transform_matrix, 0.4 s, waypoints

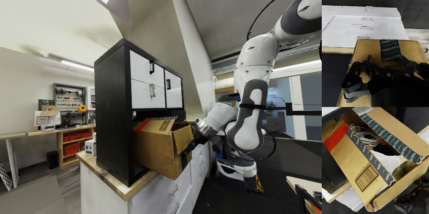R 586 -14 123, 65 -3 -76, 2 100 -2, 88. Camera 371 518 373, 58 -82 4, -81 -58 -5
matrix: -0.762 0.018 0.647 0.586 0.000 1.000 -0.028 -0.014 -0.647 -0.022 -0.762 0.123; gripper: 0.088

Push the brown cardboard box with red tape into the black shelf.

matrix: -0.734 -0.002 0.679 0.633 -0.002 1.000 0.000 0.006 -0.679 -0.002 -0.734 0.151
